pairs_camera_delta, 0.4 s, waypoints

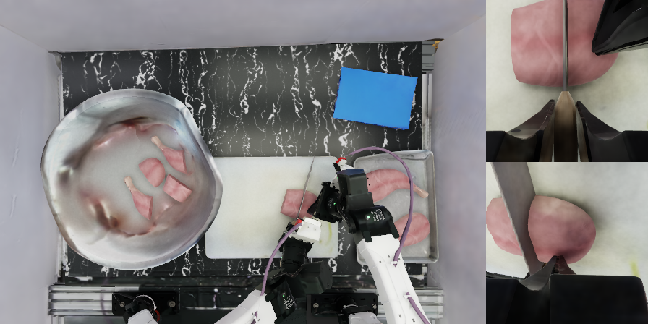R 199 134 797, -28 -6 96, 91 29 28, 0. L 149 189 811, 23 -68 69, 96 28 -4, 20. Camera 852, -1 2 -100

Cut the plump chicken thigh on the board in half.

R: position x=+2 y=-6 z=+9 rotation rx=+1.5 ry=+0.5 rz=-0.2 grip=+1 | L: position x=-22 y=+0 z=-8 rotation rx=+3.0 ry=-1.7 rz=-0.2 grip=-20
